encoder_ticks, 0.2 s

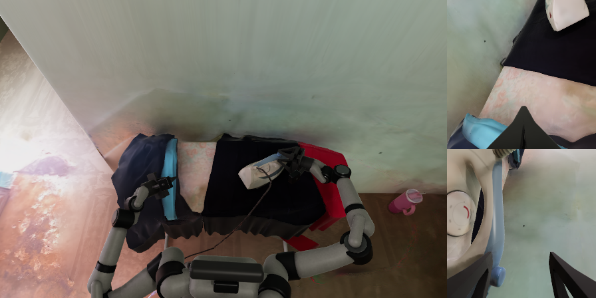R joints 45 126 54 -94 21 -61 -2, 490 -216 170, 41 88 -25, 26 15 95, 53. L joints 48 64 84 -149 56 16 -53, 368 215 157, 62 -68 -39, -76 -41 -50, 0. Camera -91 22 1146, 52 0 -85, 5 -100 3
2556,3484,2668,978,2288,1355,2022,53,2593,2775,3001,358,2685,2228,1446,0

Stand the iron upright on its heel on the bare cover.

2548,3369,2690,890,2225,1393,2005,54,2593,2775,3001,358,2685,2228,1446,0
